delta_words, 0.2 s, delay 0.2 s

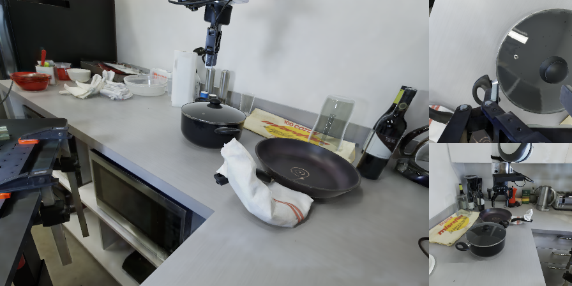R -2 70 696, -2 100 2, 14 -1 99, 72. Camera 352, 6 43 90, 99 -13 0

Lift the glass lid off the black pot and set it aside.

R right 23 down 30 away 46 tipnear 1 cw 2 tipright 1 open 1
